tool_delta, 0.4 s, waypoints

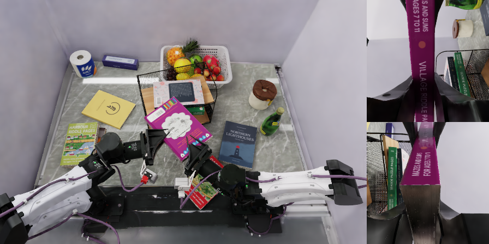R 36 691 336, -77 -3 63, -1 -100 -5, 23. L -34 690 358, 98 1 19, -2 100 5, 24. Camera 973, 2 86 51, 100 -3 0

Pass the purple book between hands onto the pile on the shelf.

R499498499501499499539 L500500500500500500476
